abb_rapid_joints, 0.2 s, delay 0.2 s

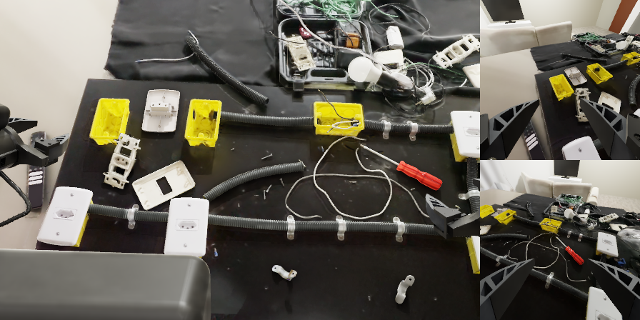R joints 11 30 -34 -113 58 14 22, 354 -422 174, 75 28 -60, 36 -93 1, 89. L joints 94 -80 -117 -117 27 49 -68, 450 295 168, 74 -29 -61, -37 -93 -1, 80. Camera 29 -79 819, 50 3 -86, 5 -100 0
T_ROB_R: MoveAbsJ [11.1,30.3,-33.9,-112.7,58.4,13.8,22.5], vmax, fine, tool0;
T_ROB_R: g_MoveTo 89.2;
T_ROB_L: MoveAbsJ [94.5,-80.3,-116.8,-117.2,26.9,48.6,-67.6], vmax, fine, tool0;
T_ROB_L: g_MoveTo 80.4;

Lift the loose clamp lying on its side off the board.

T_ROB_L: MoveAbsJ [98.1,-71.0,-116.3,-114.8,23.2,38.9,-77.7], vmax, fine, tool0;
T_ROB_L: g_MoveTo 66.5;
